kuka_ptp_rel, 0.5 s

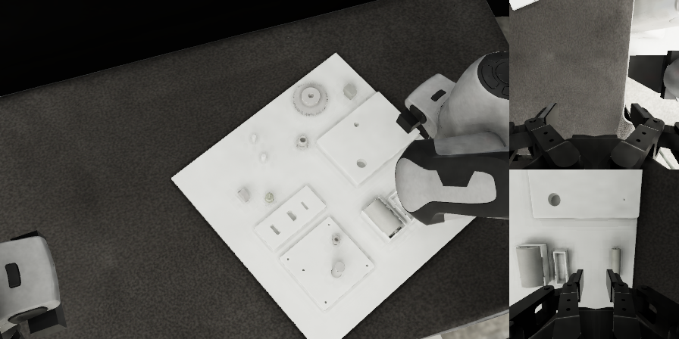R joints -20 6 7 -151 -4 159 -77, 423 -340 78, 2 -1 -100, 38 -92 2, 28. L joints 0 -41 1 -154 -1 112 45, 322 256 310, -3 -2 -100, -100 -3 3, 85. Camera 163 41 1033, 34 -11 -93, -30 -95 0

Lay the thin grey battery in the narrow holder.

R: PTP_REL {A1 -1.01, A2 4.32, A3 -1.06, A4 2.64, A5 -1.06, A6 1.60, A7 -1.21}
